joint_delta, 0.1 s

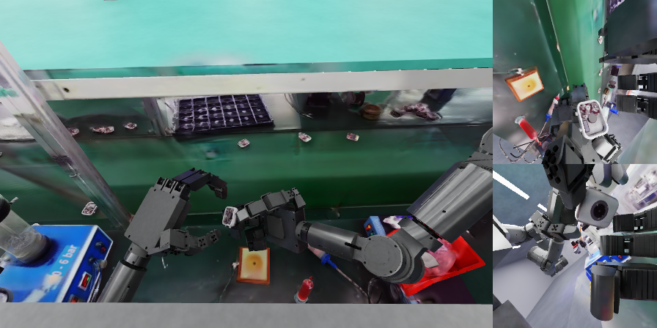R joints -21 82 126 104 -26 -58 56, 310 30 279, -25 90 36, -17 -40 90, 39, tips -58 -62 139, -72 -121 139, -35 -109 116, -6 -90 64. L joints -72 -73 -38 130 110 -27 62, 314 76 303, 11 -70 -71, 99 -1 17, 67, tips -58 74 135, -70 148 128, -48 174 130, -11 105 32. Torso joints 88. Base. Camera 59 2 755, 66 1 -75, 0 -100 0

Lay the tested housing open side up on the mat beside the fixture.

R500500500500500500500497t500500500i500500500m500500500r500500500 L499499503496503498499501t500500500i500501500m500500500r500500500 B500500500
